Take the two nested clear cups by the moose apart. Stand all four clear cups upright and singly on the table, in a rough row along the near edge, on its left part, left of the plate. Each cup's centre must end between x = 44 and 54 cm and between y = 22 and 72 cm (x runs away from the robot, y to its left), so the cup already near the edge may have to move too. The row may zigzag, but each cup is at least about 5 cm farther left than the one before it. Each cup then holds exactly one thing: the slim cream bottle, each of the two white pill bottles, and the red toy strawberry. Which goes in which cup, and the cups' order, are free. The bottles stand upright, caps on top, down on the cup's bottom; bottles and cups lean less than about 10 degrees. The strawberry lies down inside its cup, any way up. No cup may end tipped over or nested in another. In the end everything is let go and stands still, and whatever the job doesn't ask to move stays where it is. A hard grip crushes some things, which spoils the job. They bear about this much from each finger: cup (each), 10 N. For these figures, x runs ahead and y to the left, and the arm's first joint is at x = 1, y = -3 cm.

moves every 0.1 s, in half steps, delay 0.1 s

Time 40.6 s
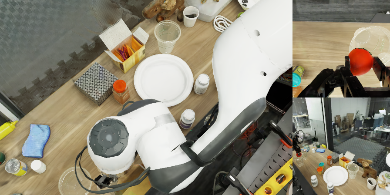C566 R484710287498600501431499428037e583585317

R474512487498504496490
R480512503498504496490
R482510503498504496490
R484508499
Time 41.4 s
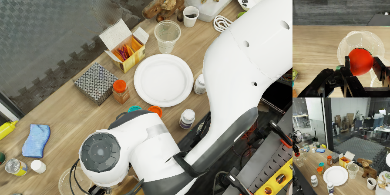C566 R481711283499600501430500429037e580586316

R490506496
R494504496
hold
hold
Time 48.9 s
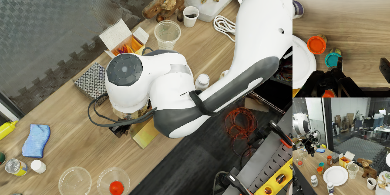C566 R495709325502600502429503430058e596583326

R538492633494500504500
R534492637496500504500
R530492641496500504500
R531496645
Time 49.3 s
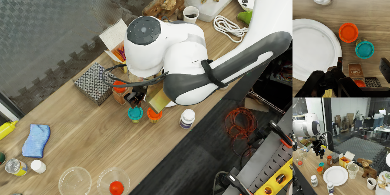C566 R503708346502600502430502429058e605583330

R531498645494500504500
R529502645494500504500
R529506645492502504500
R527510647492502504500
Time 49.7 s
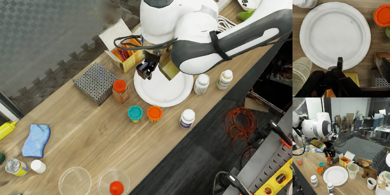C566 R512706369502600503430503429058e611585333

R527512649492500504500
R525516649492500504500
R525520651492500504500
R523524647492502504500
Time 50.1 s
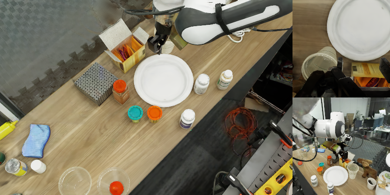C566 R519706392502600504430504429058e614590338

R523528643490502504500
R509528602490502504500
R496526564492502504500
R485524530492500504500
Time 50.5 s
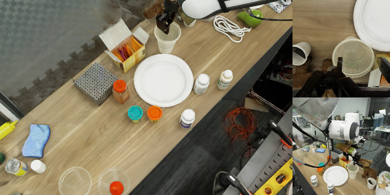C566 R525707410502600503430503429058e615597343

R485520516494500504500
R484516513
R486514510
R486514510
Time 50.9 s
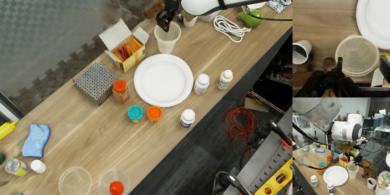C566 R525708412501600502430502429058e615599345

R486514508
R486516508
R486516508
R488514506
R492512506
R496506504
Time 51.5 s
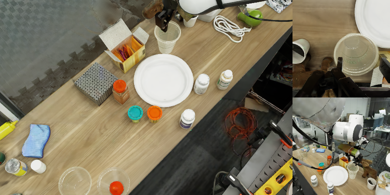C566 R524709413500600500430500429058e614601345

hold
hold
R504496500
R504496500
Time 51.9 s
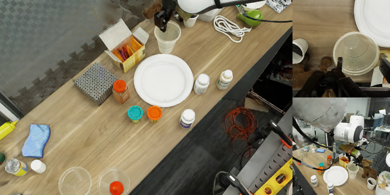C566 R523710413499600499429499429058e614602346

R504498500
R504498500
R504498500
R504498498
R504498498
R504496498
R504496498
R504498498
R504498498
R502500498
R502500496
R502500496
hold
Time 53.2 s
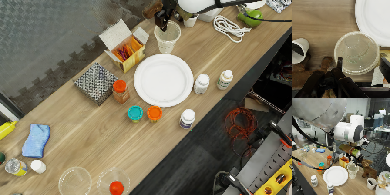C566 R524710414500600500430500429058e614602346

hold
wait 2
R496520504
R494542506
R490558508
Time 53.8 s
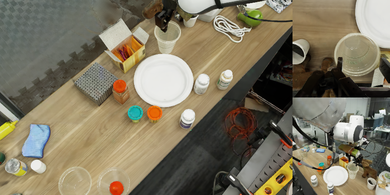C566 R524710413501600500430500429058e614602346

R484570509
R480572511
R478570515
R479560519
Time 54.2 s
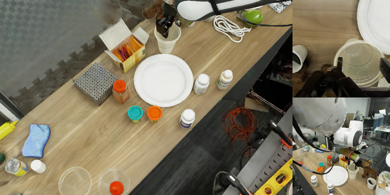C566 R525718412502600498430500429058e612604347

R479550521
R479544519
R479542519
R479534517
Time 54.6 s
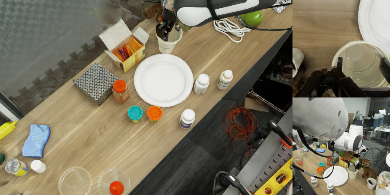C566 R525723412502600498430500429058e612607348

R479528517
R479522519
R481518519504502504500
R481518519
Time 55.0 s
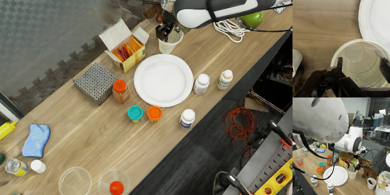C566 R525725412501600498430500429058e611609348

R482516515
R486514508
R492510502
R496508498
